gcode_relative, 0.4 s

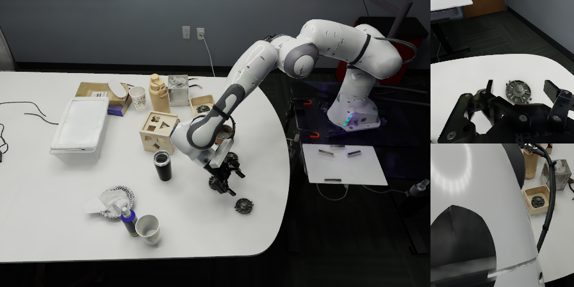R 462 349 117, -75 33 -57, 39 92 1, 88. Camera 533 977 1140, 3 -64 -77, -100 -4 0

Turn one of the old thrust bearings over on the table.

G91 G1 X-5.8 Y4.3 Z-45.8 A0.0 B0.3 C0.0 S87.6
